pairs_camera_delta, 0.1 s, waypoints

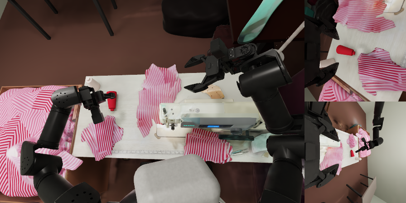R 130 -100 744, -74 16 65, 8 -94 33, 92. L -272 -6 1040, 9 7 99, -94 32 6, 92. Camera 1072, -13 -34 -93

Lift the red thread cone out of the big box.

R: position x=+0 y=+0 z=+0 rotation rx=-0.2 ry=-0.3 rz=+0.1 grip=+1 | L: position x=+12 y=+6 z=+8 rotation rx=-0.5 ry=-2.8 rz=+9.6
